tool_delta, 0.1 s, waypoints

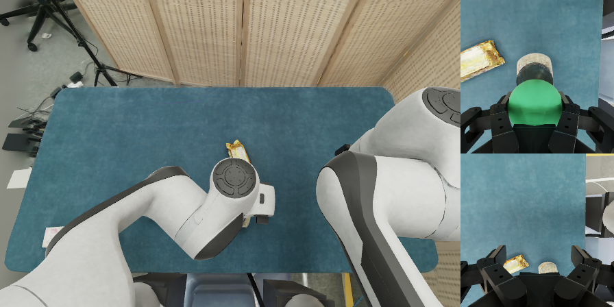R 242 562 141, -3 100 -4, -11 -4 -99, 85. L 7 698 112, 0 100 0, -8 0 -100, 54. Camera 861, 0 93 38, 100 0 0

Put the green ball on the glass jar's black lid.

L501499502499501500501
